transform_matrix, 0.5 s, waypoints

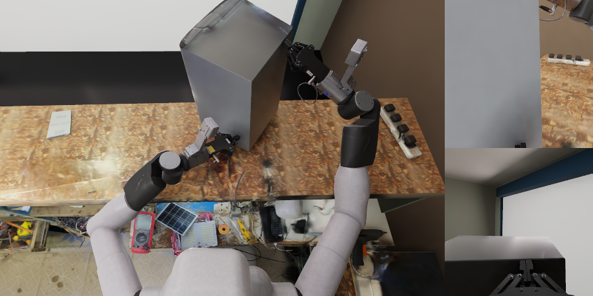R 630 -192 728, 56 76 32, 80 -60 1, 0. L 493 -68 450, 54 -78 -31, -83 -56 0, 0. Camera 79 -3 1207, 44 -2 -90, -2 -100 1
right matrix: -0.198 0.802 0.563 0.630 -0.251 -0.597 0.762 -0.192 0.947 0.010 0.320 0.728; gripper: 0.000
left matrix: 0.172 -0.826 0.538 0.493 -0.256 -0.564 -0.785 -0.068 0.951 -0.003 -0.308 0.450; gripper: 0.000

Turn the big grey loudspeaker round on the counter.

right matrix: -0.176 0.819 0.545 0.664 -0.249 -0.573 0.781 -0.196 0.952 0.002 0.305 0.724
left matrix: 0.181 -0.802 0.569 0.511 -0.247 -0.597 -0.763 -0.094 0.952 -0.003 -0.306 0.450
